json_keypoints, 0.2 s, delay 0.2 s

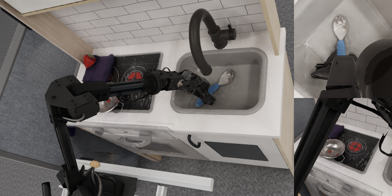R 312 -208 16, 16 -14 -98, -67 -74 0, 35. Camera 11 -500 764, 31 52 -80, 21 -86 -47
{"arm": {"points": [292.9, -190.6, 132.9, 330.4, -187.3, 15.7, 293.7, -227.9, 15.6]}}

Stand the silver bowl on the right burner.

{"arm": {"points": [284.8, -176.7, 189.9, 322.6, -173.3, 72.7, 285.6, -214.5, 72.7]}}
